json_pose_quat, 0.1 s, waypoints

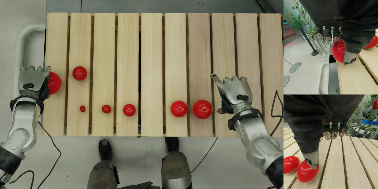R 240 -283 371, -2 1 -100, -100 -5 2, 81, tips -17 -58 136, -18 -162 131, 3 -89 86, 15 -87 85, 32 -94 83. L 345 189 318, -1 0 -100, 99 -13 -1, 62, tips -5 66 136, -5 144 136, 9 88 86, 22 90 84, 38 96 78. Camera 183 -59 1105, 12 -2 -99, -14 -99 1
{"right": {"position": [0.240, -0.283, 0.371], "rotation": [0.002, 0.725, -0.688, -0.010], "gripper": 0.081, "thumb": [-0.017, -0.058, 0.136], "index": [-0.018, -0.162, 0.131], "middle": [0.003, -0.089, 0.086], "ring": [0.015, -0.087, 0.085], "little": [0.032, -0.094, 0.083]}, "left": {"position": [0.345, 0.189, 0.318], "rotation": [0.002, -0.752, -0.659, 0.005], "gripper": 0.062, "thumb": [-0.005, 0.066, 0.136], "index": [-0.005, 0.144, 0.136], "middle": [0.009, 0.088, 0.086], "ring": [0.022, 0.090, 0.084], "little": [0.038, 0.096, 0.078]}}

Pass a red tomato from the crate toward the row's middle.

{"right": {"position": [0.239, -0.284, 0.370], "rotation": [0.004, 0.725, -0.689, -0.009], "gripper": 0.085, "thumb": [-0.016, -0.059, 0.136], "index": [-0.017, -0.162, 0.131]}, "left": {"position": [0.345, 0.190, 0.318], "gripper": 0.042, "thumb": [-0.004, 0.067, 0.136]}}
